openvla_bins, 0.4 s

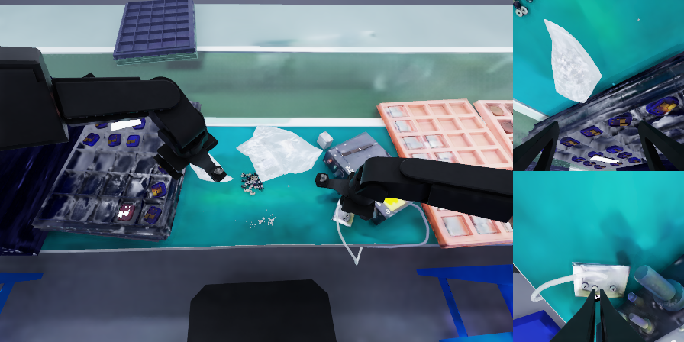R 237 96 595, -1 49 87, 37 -81 46, 4. L -166 -26 562, -20 31 93, -64 67 -37, 80. Base. Camera 603, 1 -50 -87

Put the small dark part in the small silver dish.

138 136 139 126 133 129 4 159 114 147 136 136 161 225 128 128 128
